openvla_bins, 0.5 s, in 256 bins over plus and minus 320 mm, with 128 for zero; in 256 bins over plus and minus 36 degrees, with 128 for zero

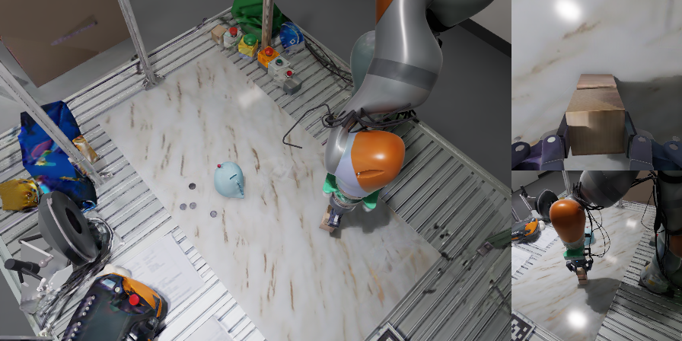R 246 140 1088, -2 46 89, 36 -83 43, 49. Camera 1121, 2 -45 -89

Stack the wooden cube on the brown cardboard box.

128 129 130 128 128 128 26
